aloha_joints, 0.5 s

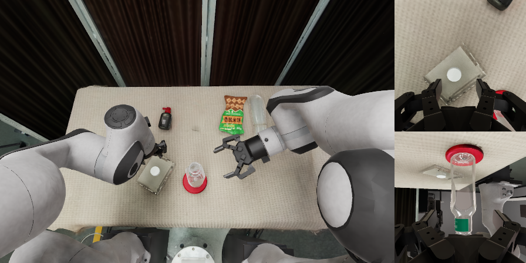R joints 6 13 -9 -146 59 98 -26, 311 -65 150, -38 86 -34, -92 -40 0, 85. L joints -18 -18 7 -169 5 151 -87, 320 181 125, 0 0 -100, 44 -90 0, 53. Camera 113 -7 876, 39 4 -92, 7 -100 -1
[-0.312, -0.313, 0.126, -2.948, 0.081, 2.635, -1.512, 0.63, 0.102, 0.219, -0.152, -2.540, 1.037, 1.702, -0.450, 1.00]

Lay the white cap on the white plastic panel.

done
